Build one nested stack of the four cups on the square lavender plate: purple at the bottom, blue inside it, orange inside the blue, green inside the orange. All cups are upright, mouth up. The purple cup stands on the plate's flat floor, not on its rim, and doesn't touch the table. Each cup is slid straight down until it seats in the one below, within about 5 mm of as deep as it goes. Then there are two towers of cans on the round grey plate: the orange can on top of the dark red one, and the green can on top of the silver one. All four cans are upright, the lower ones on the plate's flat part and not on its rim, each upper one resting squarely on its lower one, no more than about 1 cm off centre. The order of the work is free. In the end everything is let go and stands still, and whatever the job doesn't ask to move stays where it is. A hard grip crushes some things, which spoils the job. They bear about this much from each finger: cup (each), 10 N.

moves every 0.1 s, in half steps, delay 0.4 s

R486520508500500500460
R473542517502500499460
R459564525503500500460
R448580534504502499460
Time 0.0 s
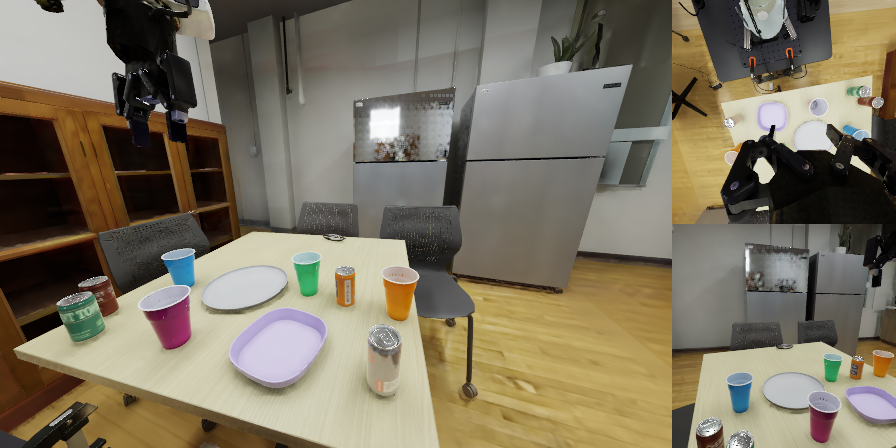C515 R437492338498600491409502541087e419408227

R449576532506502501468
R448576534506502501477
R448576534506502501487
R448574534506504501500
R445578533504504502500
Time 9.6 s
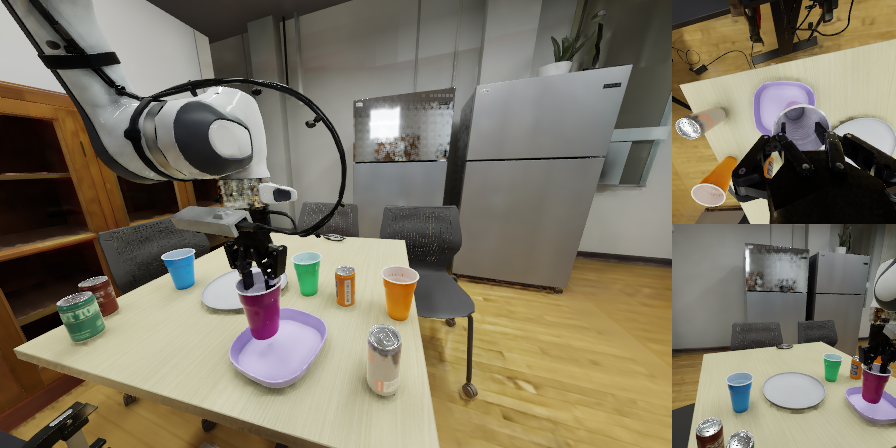C515 R464559348501600500409501542054e437411273

R513520508
R514516509
R514512509
R514510509506498501500
R513508508506498501500
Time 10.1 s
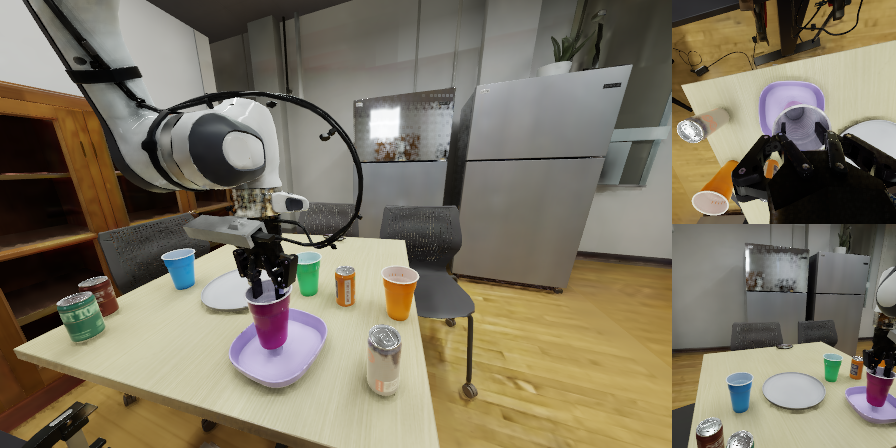C515 R468564347500600498409501542054e439412276

R510504507
R509500508
R506494508
R506492508
R506490508
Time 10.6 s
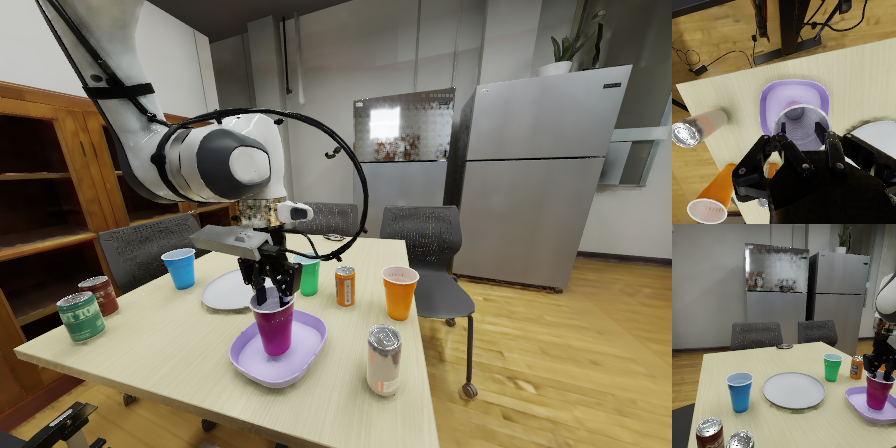C515 R470568347500600498409501542054e441414279

R506490508
R505490506
R501492504
R497492502
R494494499
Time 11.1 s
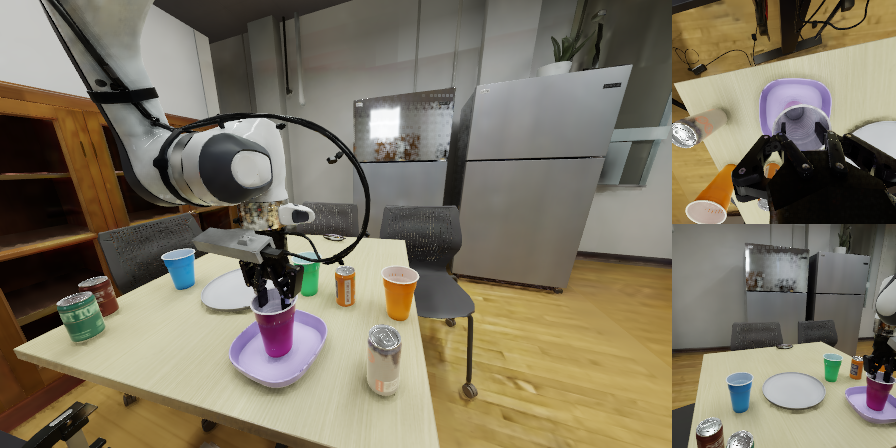C515 R470568347500600499409501542054e442415280

R494494499
R496494498
R498494497
R499496496
R498498494
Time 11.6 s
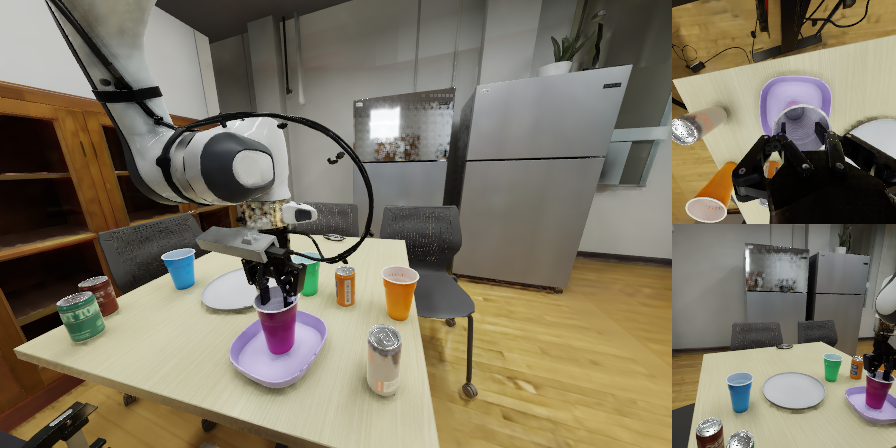C515 R471568348500600500409500541054e442415280

R498500494
R497500492
R498500494
hold
hold
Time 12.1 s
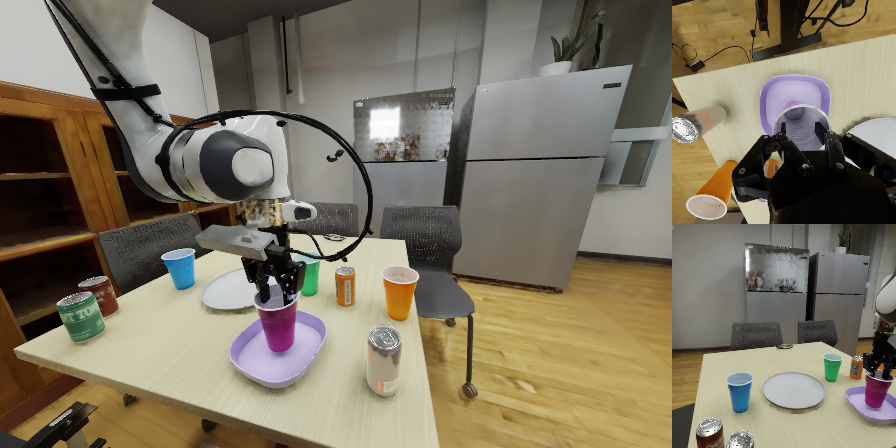C515 R471567348500600501409500541054e442414279

hold
hold
R501508504
R502512506
R503518508
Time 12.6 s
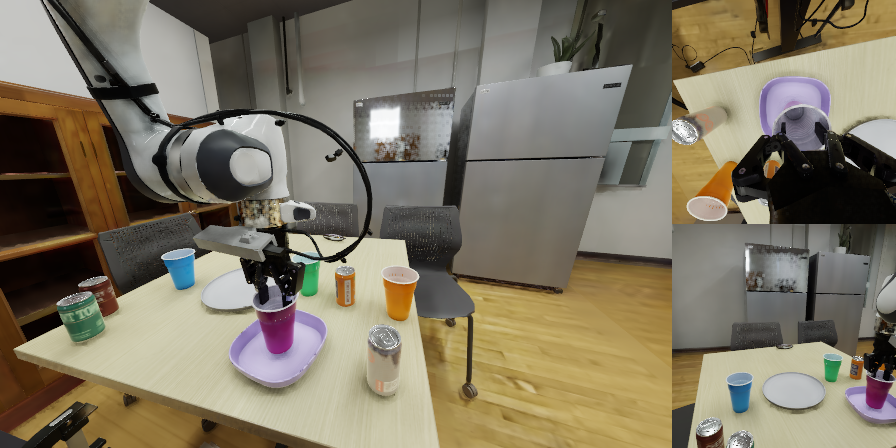C515 R471567348500600500409500541054e442414279

R503520508
R503526508
R504532509
R504530509
R506528511
R507522512
R508518514502500499477
R508516514502500499477
R508516514502500499480
R507514512500500500490
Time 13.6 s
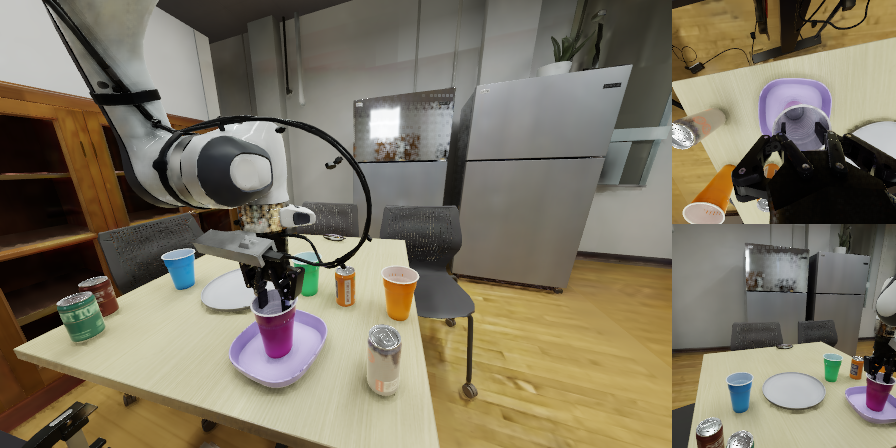C515 R470569347499600500409499541054e443415280

R506512511
R500500500
R500500500
R499496498
R499496498
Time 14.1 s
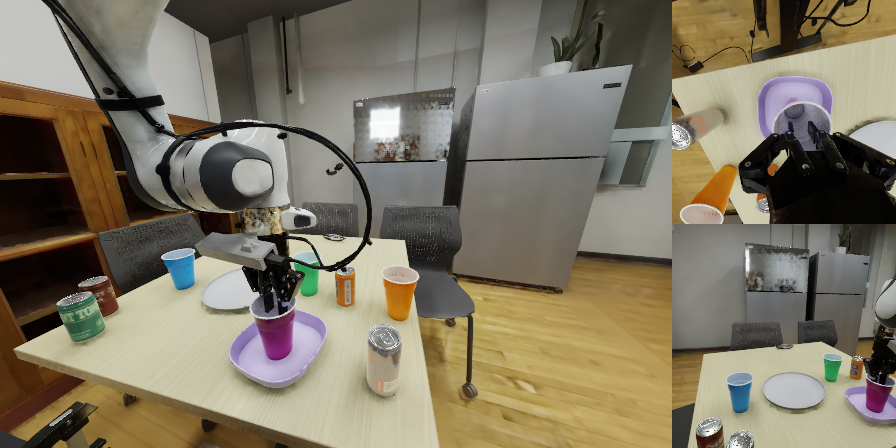C515 R470571348499600500409499541030e443416282

R498496497
R499496496
R499468496
R499440496
R480412507
R459390515
R433404527
R412426535
R404452538
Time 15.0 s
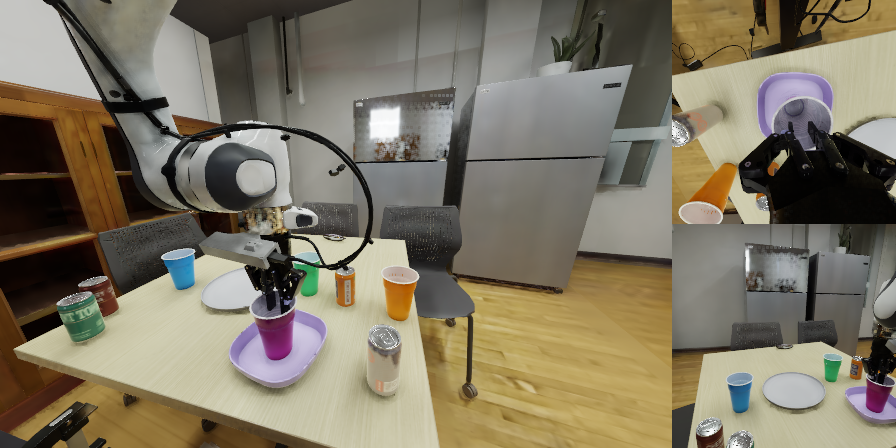C515 R471570350500600501409499541030e443416282

R402472540
R405480540494502502500
R409484542494502502500
R412486545494502502500
R414490548494502499500
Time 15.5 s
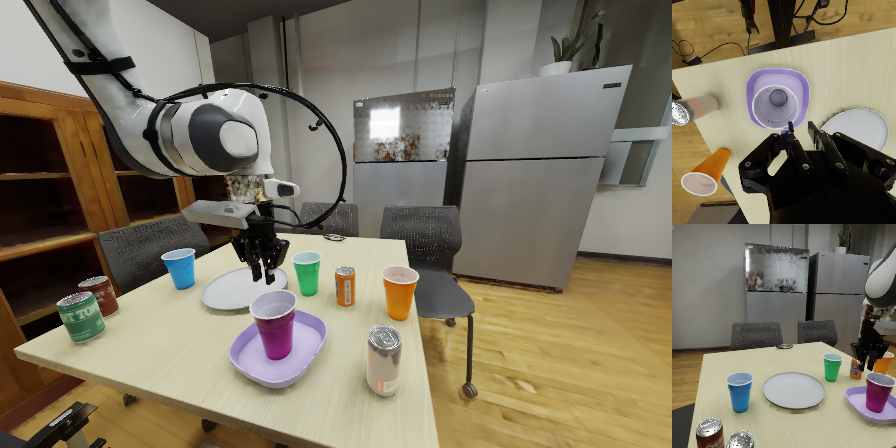C515 R461557358500600502408499540030e437412276

R416492547494502499500
R416492547494502499500
R417492549493502500500
R418492548492502499500
R418492550493502498500
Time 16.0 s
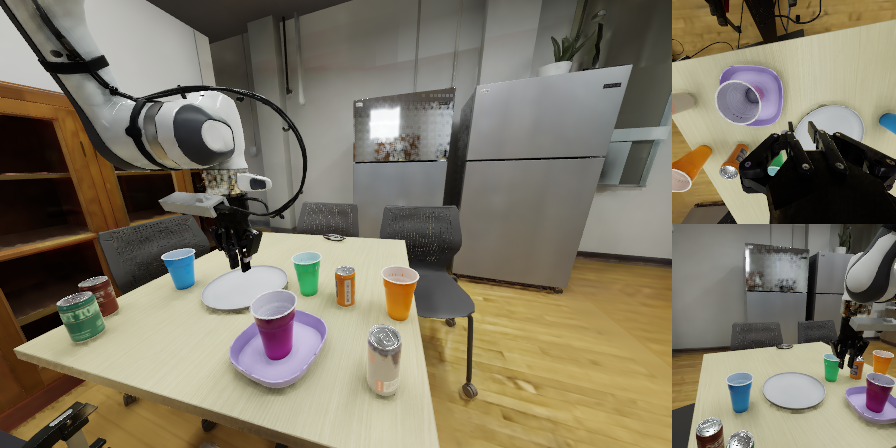C515 R445555368499600503409498541030e433413279

R418492550493500498500
R418492550493500498500
R418492550493500498500
R418492550493502498500
R420492549492502496500
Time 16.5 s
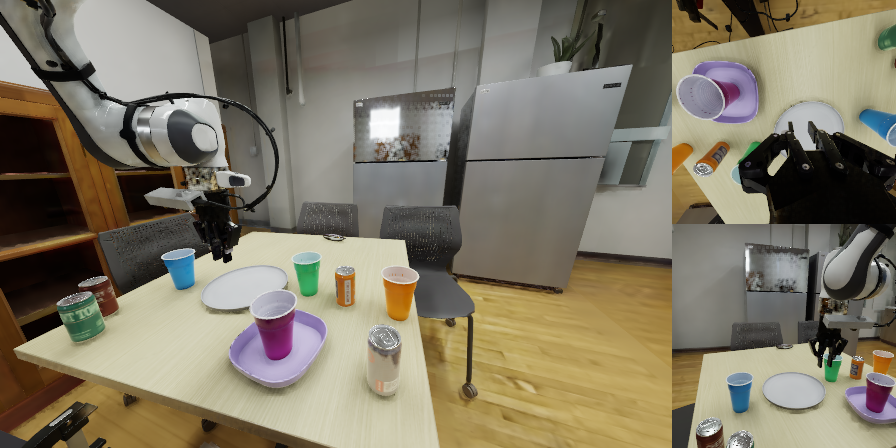C515 R429554378498600503409497541030e431415284

R418494550492502496500
R419494552494500495500
R419494552495500496500
R419492552495500496500
R419492552494502495500
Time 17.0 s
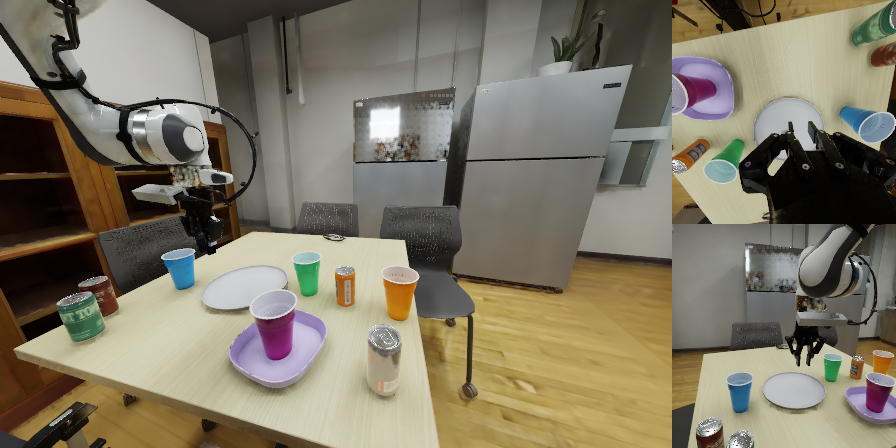C515 R414552388498600503409497541030e428419291

R419492552494502495500
R418492553494502495500
R419494555494502495500
R419494555494500495500
R420500556494500495500
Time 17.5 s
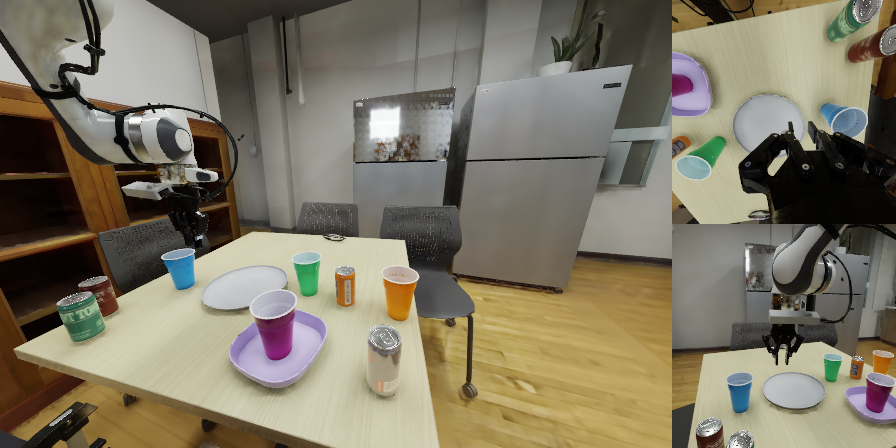C515 R399551399498600503409497541030e423424298

R420506556495502496500
R426510552495502496500
R444510539495502496500
R462522526495502494500
R476528515495502494500
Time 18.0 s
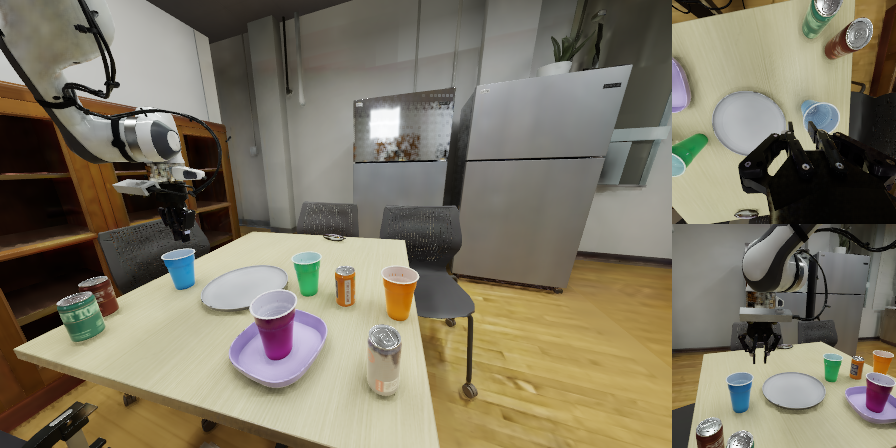C515 R384550409498600502409497541030e418432305

R484532509495500494500
R489530506495500494500
R492522503495500494500
R491516502498502494500
R493512500498502494500
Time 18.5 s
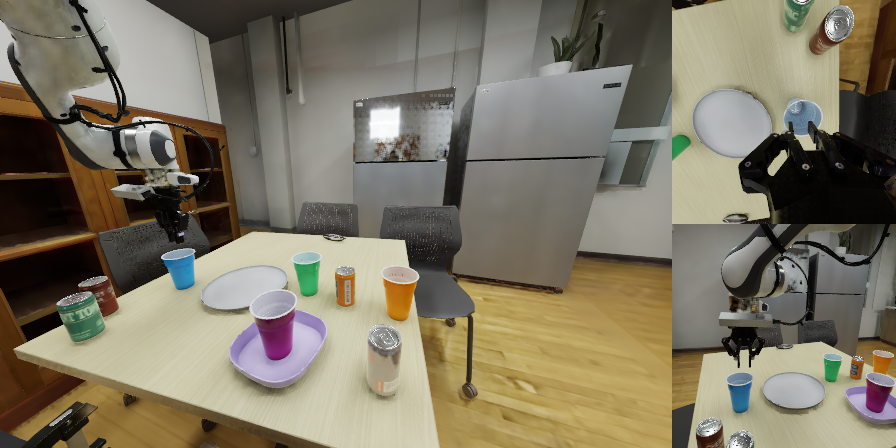C515 R375555416497600502409497541030e414440312

R493510500498500494500
R493512500498500494500
R493510500500500493500
R494504499500500493500
R497500500500500493500
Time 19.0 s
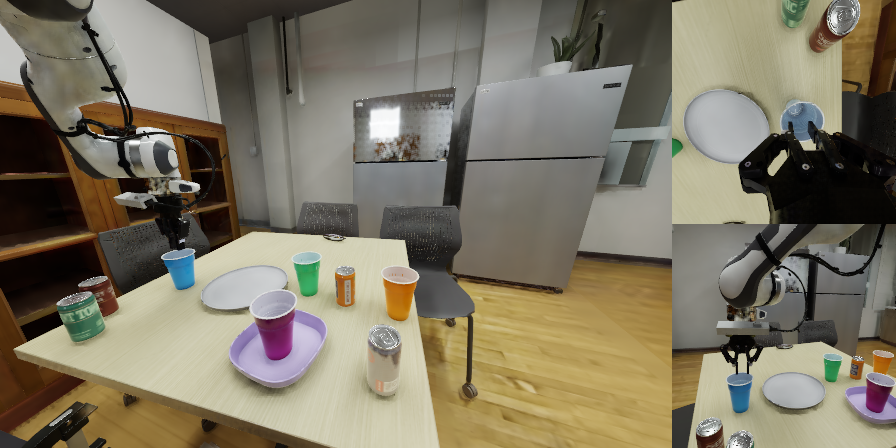C515 R374560417497600500409497541030e413444314

R497496500500502493500
R499494498501502494500
R499494498500502493500
R498494497
R499494496
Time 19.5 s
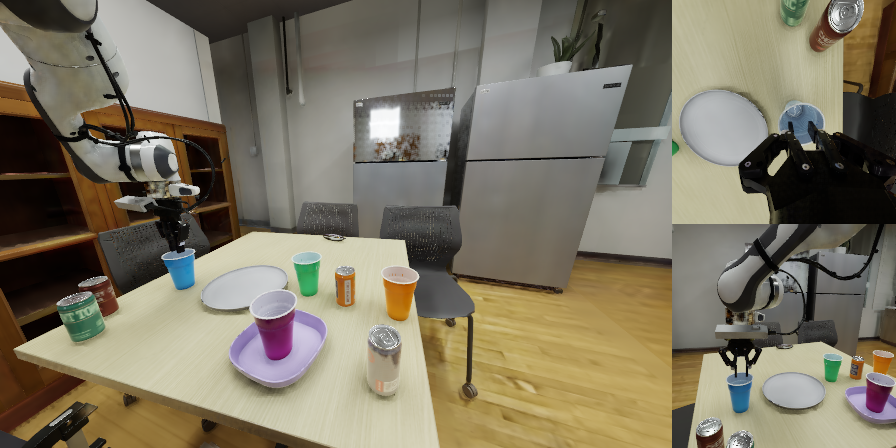C515 R373562417497600500409498541030e413446315

R501496494
R505496496
R505498496
R505498496
hold
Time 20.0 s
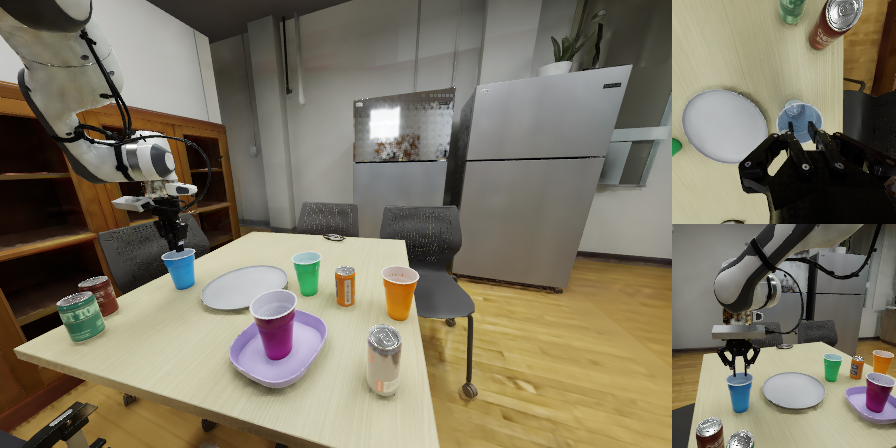C515 R372562417500600501409500542030e411446315

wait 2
R498504501
R498508504
R496514508
R496518511
R494524512
R494526512
R494526512
R494526512
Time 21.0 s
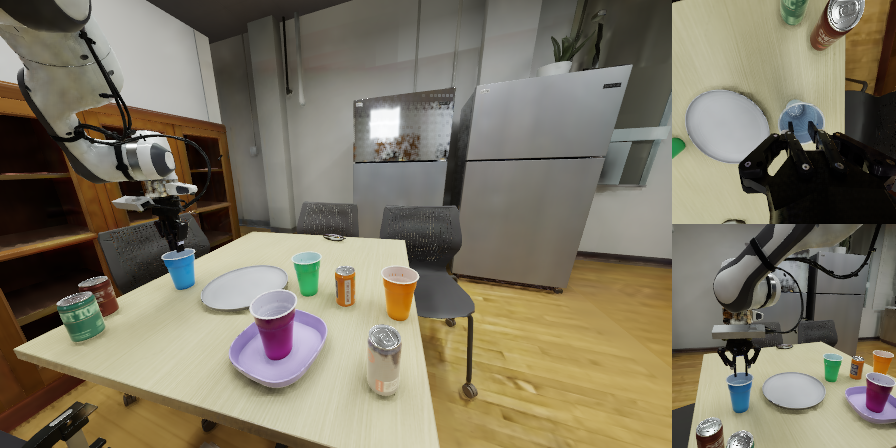C515 R373562417501600500409501542030e411446315

R494526512
R494524512
R494524512502498503524
R494522512502498503524
R494518512504498502520
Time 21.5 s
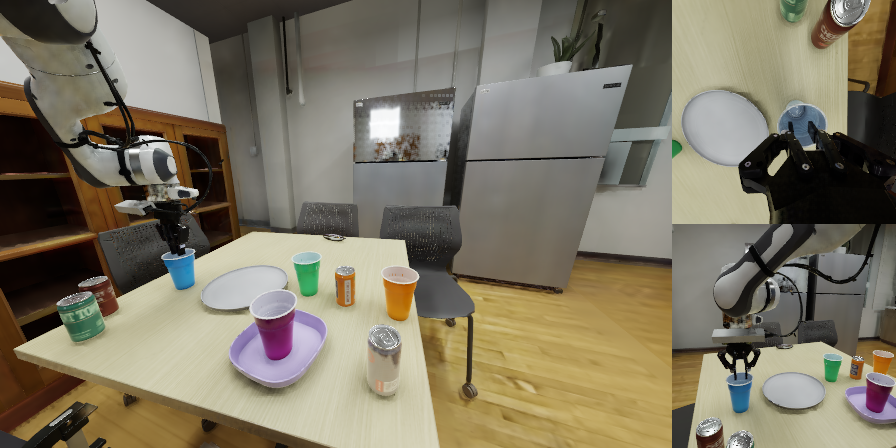C515 R373565417501600499409501542030e411449316

R492516513504498502510
R493518515
R493522515
R492524513
R494526512
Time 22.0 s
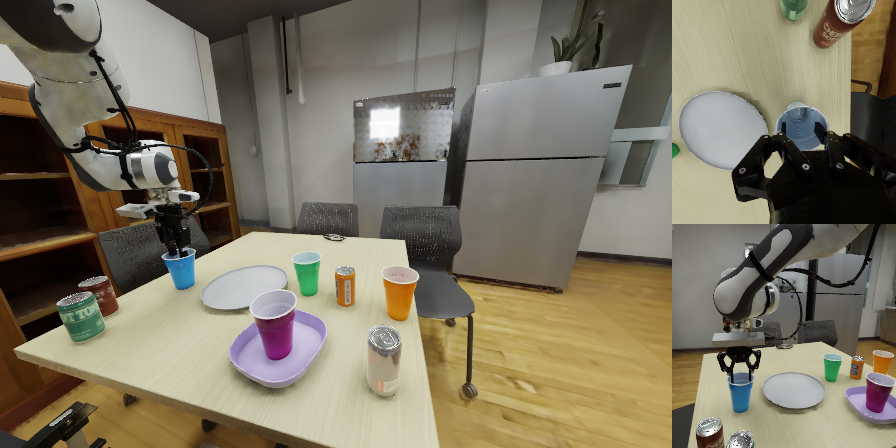C515 R373568417501600498409502542054e411450317

R494524512505498504500
R494522512505498504500
R494518512507498502500
R494516512507498502500
R496516511
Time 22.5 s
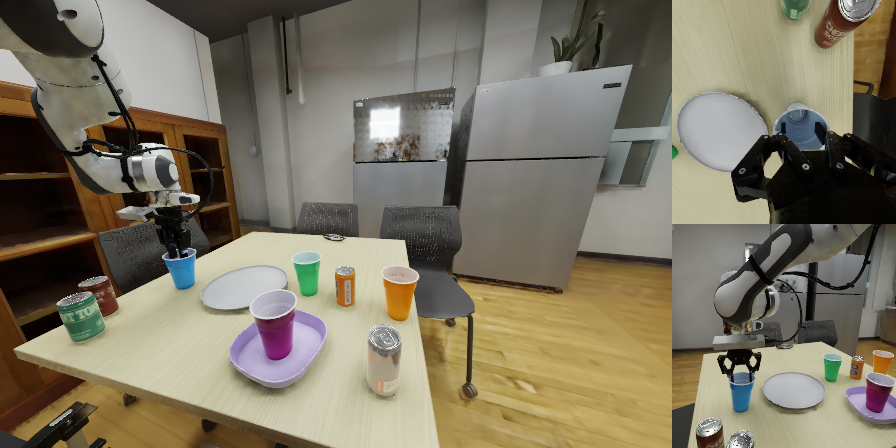C515 R373570417501600497409502542054e411451318

R494514509
R496514508
R496514505
R498512501
R500500500
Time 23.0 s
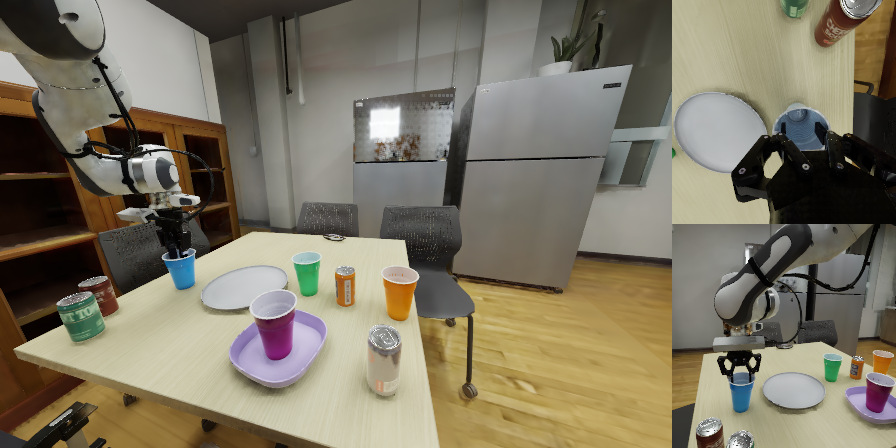C515 R373571417501600498409502542054e411452318

R500500500
hold
hold
R506474495
R511448492
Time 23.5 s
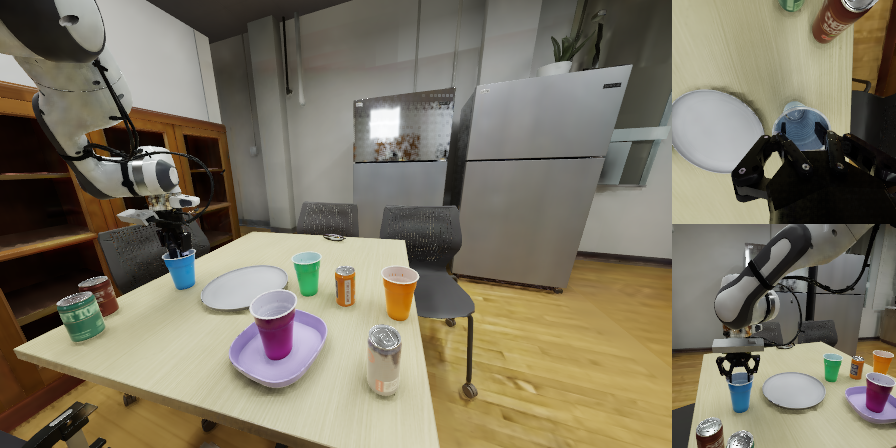C515 R372572418500600501409500542054e410452318

R532434476
R554424458
R564424445
R575428433
R579436425
R577442419
R577444416
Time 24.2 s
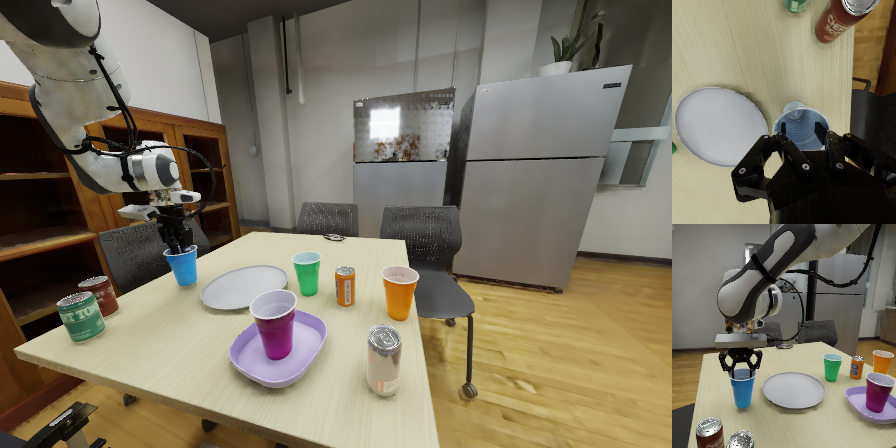C515 R375567418501600501409500541054e412448316

R573444414
R572442415
R570442416
R570442416
R570442419
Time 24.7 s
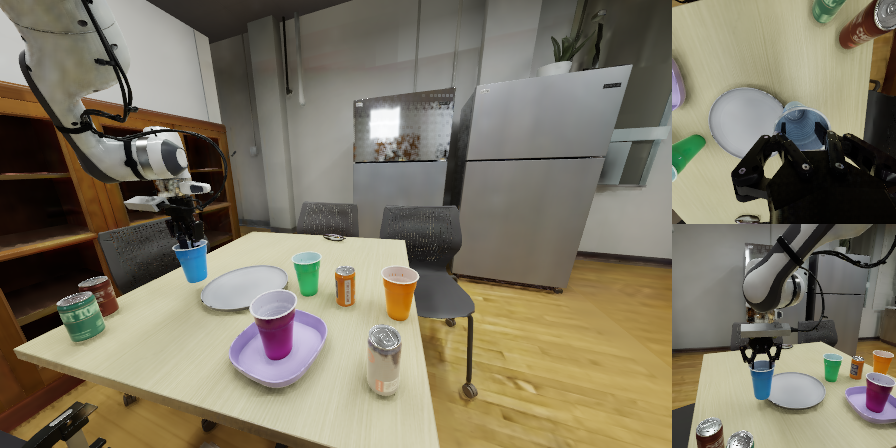C515 R390560409502600501409502541054e418436309

R570444419
R570444419
R569444422
R569444422
R569444425
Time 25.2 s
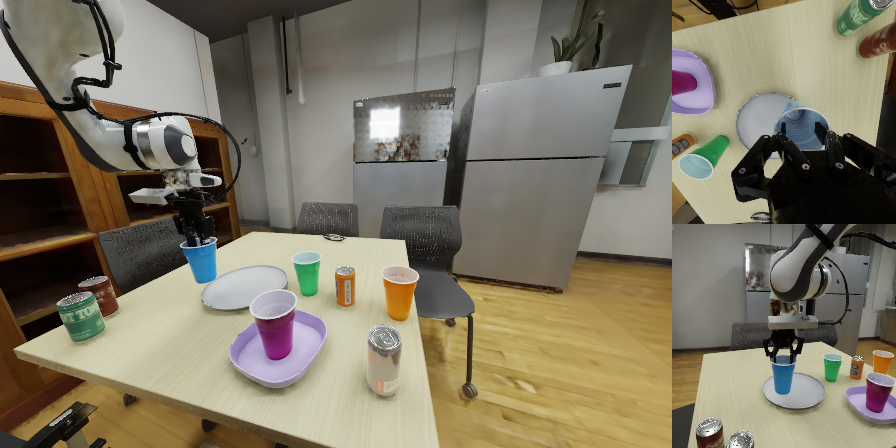C515 R405555398502600500409502541054e424425299

R569446425
R569446425
R569448425
R568448427
R568448427
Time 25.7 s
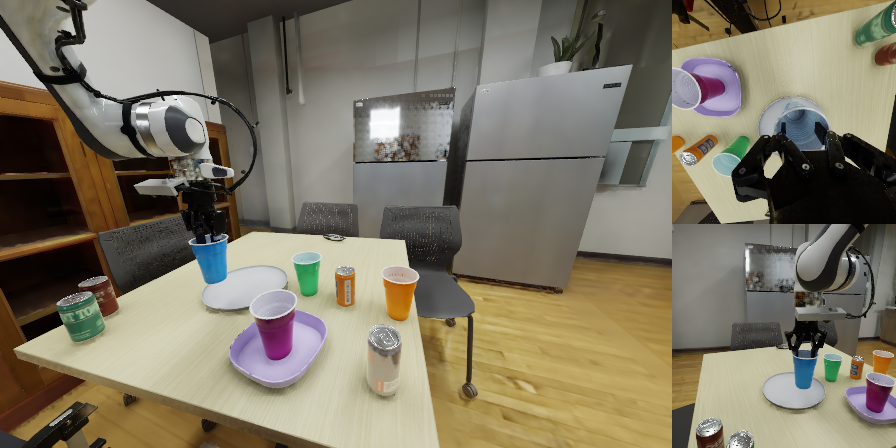C515 R419549387502600500409502541054e427417289

R567448429
R567448429
R567448429
R565448427
R565448427
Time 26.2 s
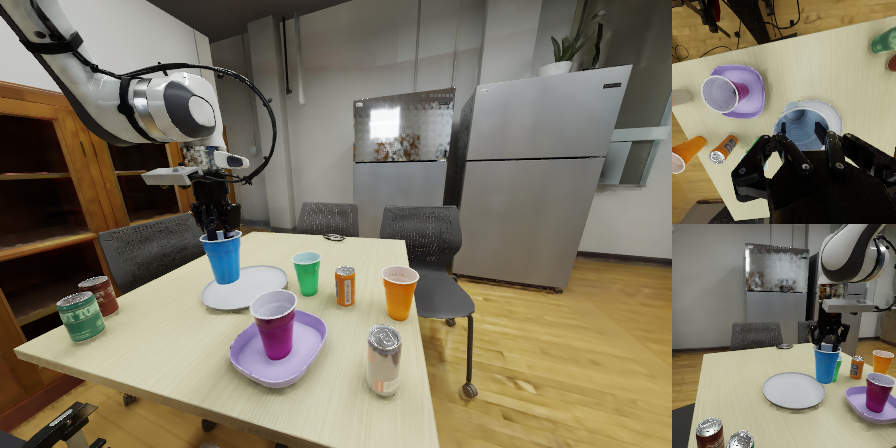C515 R434543376501600500409501541054e429412278

R564448425
R563448424
R561448425
R563452424
R560458426
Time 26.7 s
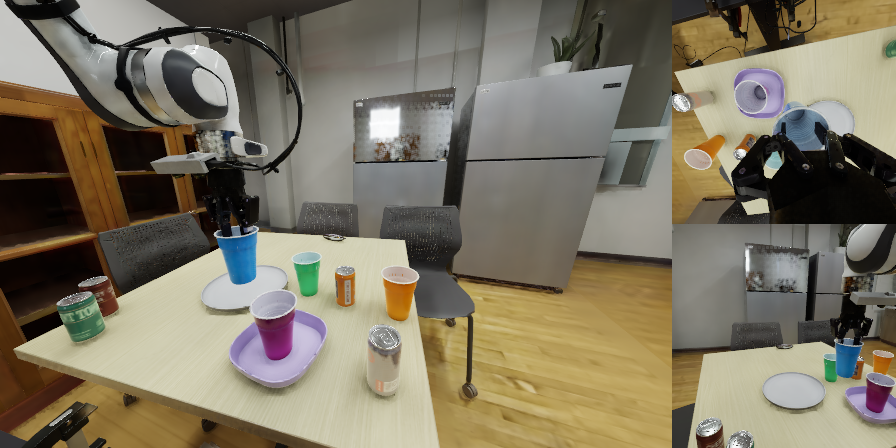C515 R448538366502600501409501541054e430408267

R553462431
R539468442
R524486455
R514500465
R507510472
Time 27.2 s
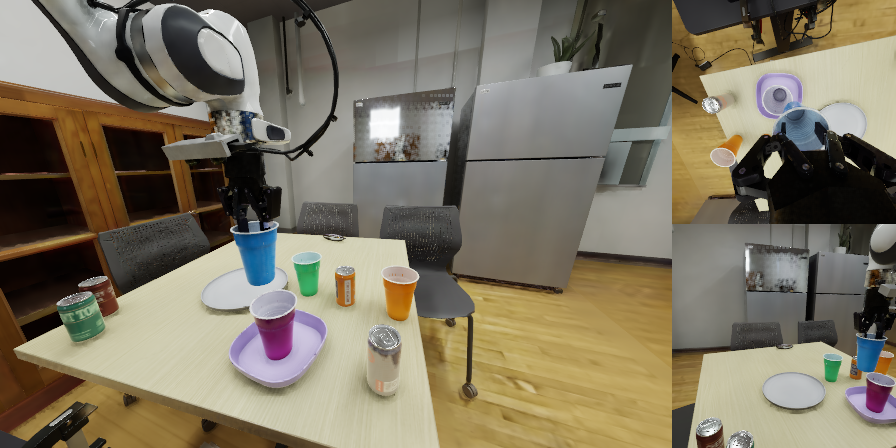C515 R463533355502600501409501542054e430406258

R506512478
R508510487
R508510491
R508508494
R509510496
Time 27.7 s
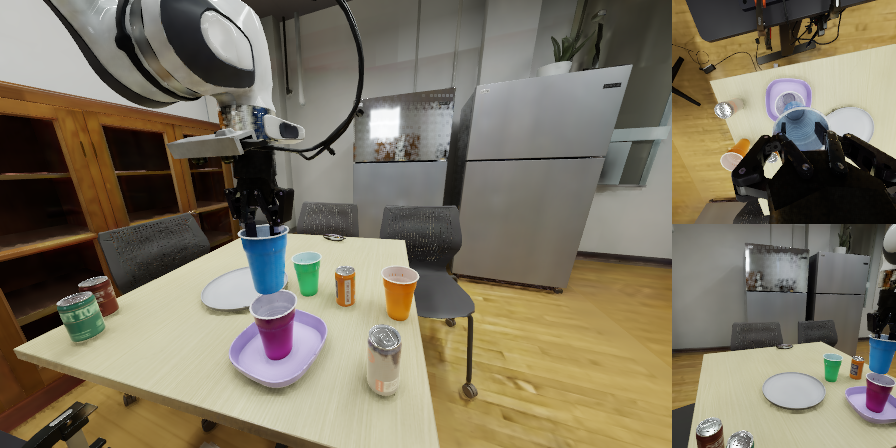C515 R468534348501600500409501541054e430406254

R509510496
R509506498
R506500501
R504496502
R502494503
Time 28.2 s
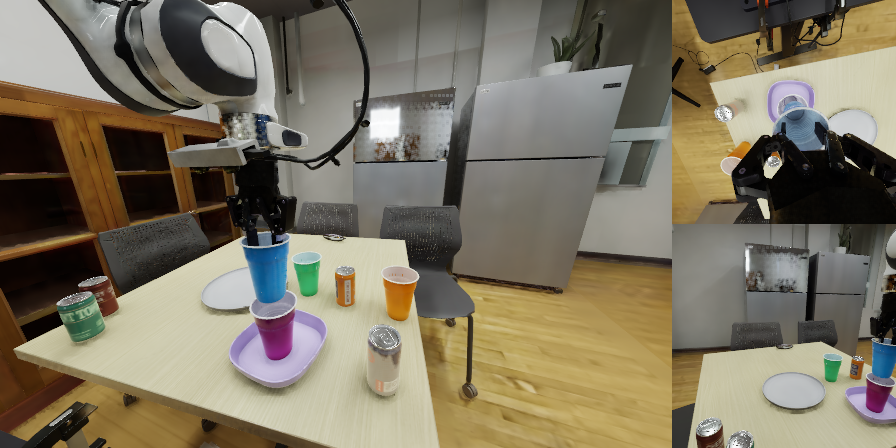C515 R469537346501600500409501541054e430406255

R502492503
R502492503
R501492502
R500492503
R498492504
R496492505
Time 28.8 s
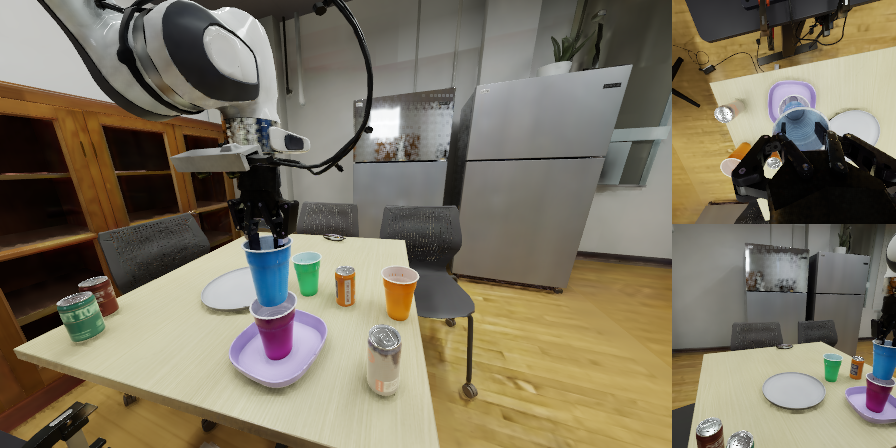C515 R470538346501600500409501541054e431406256

R497494502
R497496500
R499498498
hold
hold
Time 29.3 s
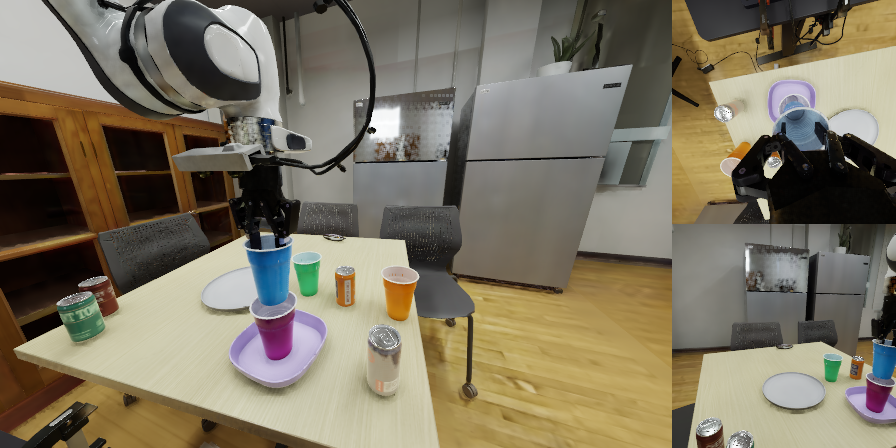C515 R471538346500600501409500541054e431406256

R499500496
R499500496
R499500496
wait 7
R501520504
R502540513
R502570516
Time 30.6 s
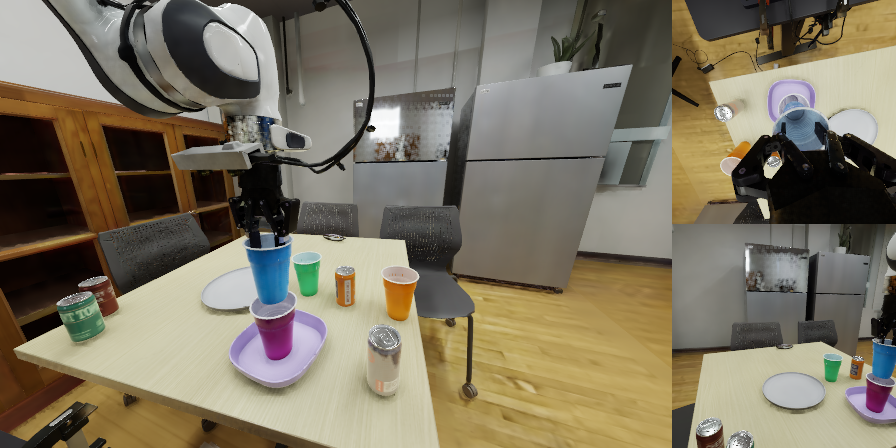C515 R470537346500600501409500541054e431406256

R505594521
R504594522
R505600524
R505596524
R505590524
R505580524
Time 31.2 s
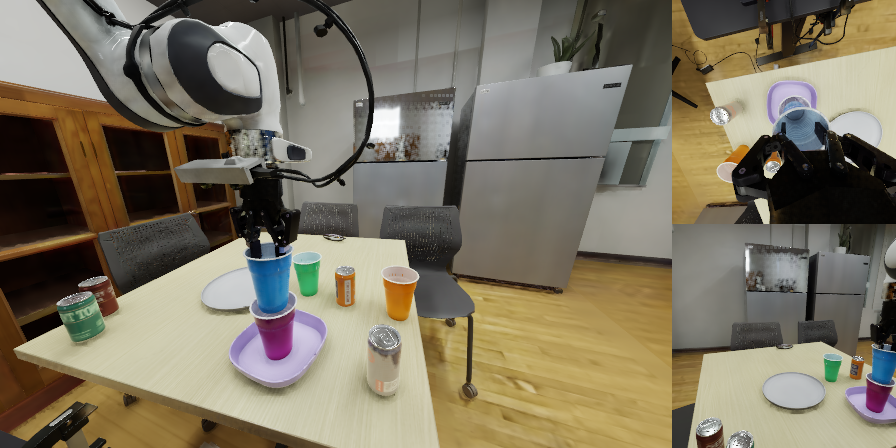C515 R470543346500600500409500541054e432407260

R504558522
R505550524
R505542524
R505540524
R505540524
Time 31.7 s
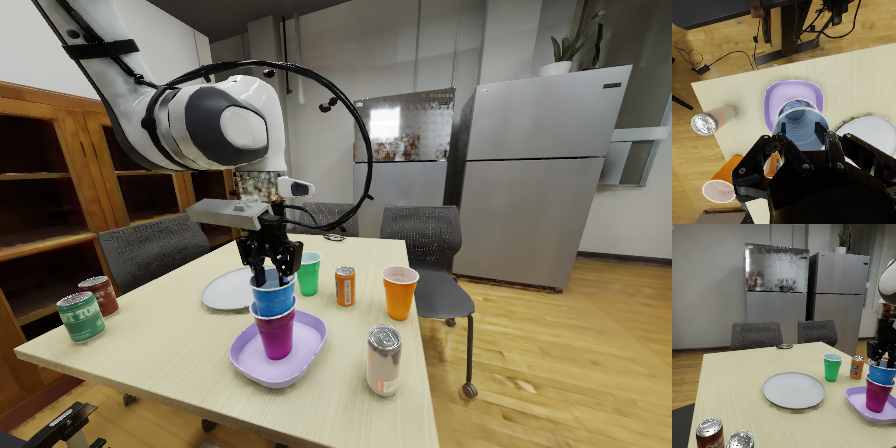C515 R470556346499600499409500541054e437410271

R504538522
R504532522
R504532522
R504532522
R504532522
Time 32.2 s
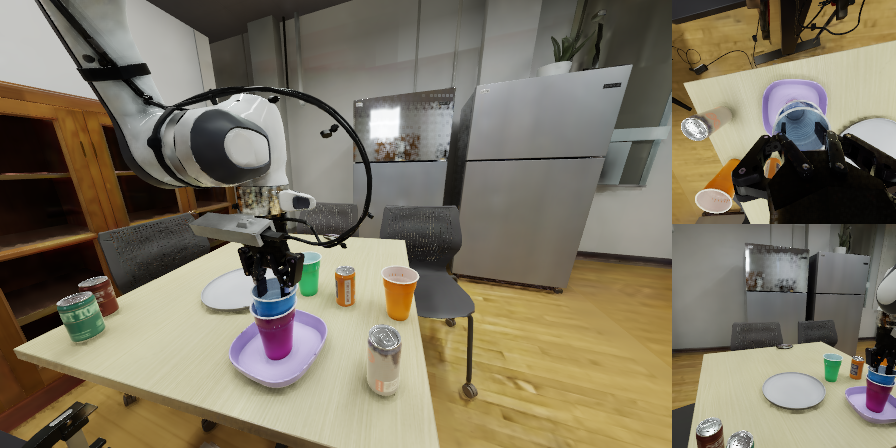C515 R471563347499600499409500542054e439412275

R503528520
R503524520
R503520520504500499477
R503516520504500499477
R504516519504500499481
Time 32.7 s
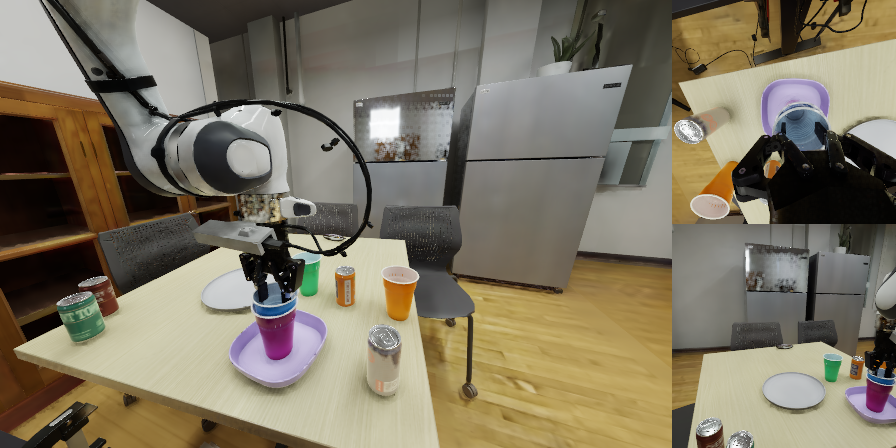C515 R471565347499600499409500542054e440413278

R503514515502500499491
R503512510
R500500500
R500500500
R499496498
